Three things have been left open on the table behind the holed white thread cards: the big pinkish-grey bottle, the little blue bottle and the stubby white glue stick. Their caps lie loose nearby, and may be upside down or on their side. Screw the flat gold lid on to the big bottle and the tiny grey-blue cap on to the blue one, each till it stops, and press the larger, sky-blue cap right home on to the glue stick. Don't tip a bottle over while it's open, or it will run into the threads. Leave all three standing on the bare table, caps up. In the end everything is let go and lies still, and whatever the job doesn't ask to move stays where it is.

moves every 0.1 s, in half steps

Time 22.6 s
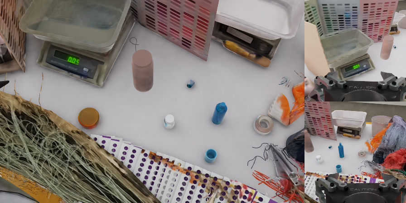C565 R550689277521558578597499474101e467655161 L414685359561556556567501425101e317616249

R495504529497494492460
R491506559492488484460
R483502576492484481460e584508490
R487498552496488491463e567496485
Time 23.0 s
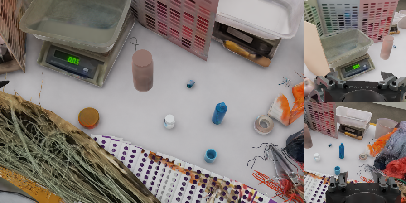C565 R549690287522560577598488482055e477657160 L414685359561556556567501425101e317616249

R484504549494488492475
R490506562492486484487
R485504575492484481500
R489502548497490488500
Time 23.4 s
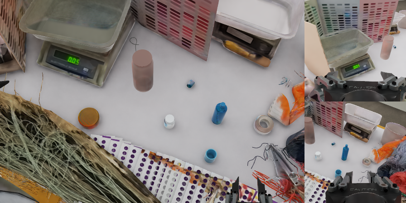C565 R547691298521562576597477491036e490660163 L414685359561556556567501425101e317616249

R489504548496490491500
R492510560492486484500
R488506573491484482500
R490506547494490492500
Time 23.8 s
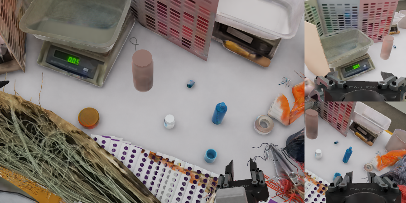C565 R545693308521564574594466502036e495669174 L414685359561556556567501425101e317616249

R489500560497492492500e469566598
R492506568492488484500e499550589
R485502579494486484500
R490502550496490491500
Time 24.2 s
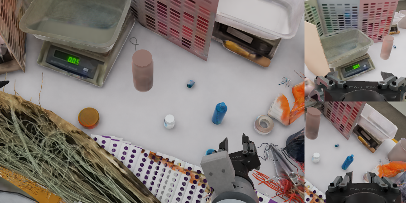C565 R544694320522565573590458510036e494678189 L414685359561556556567501425101e317616249

R489510545493490490500e512518547
R488516558492486484500e517520558
R481514573493484483500
R480528564490484481500 L522508497501508497460
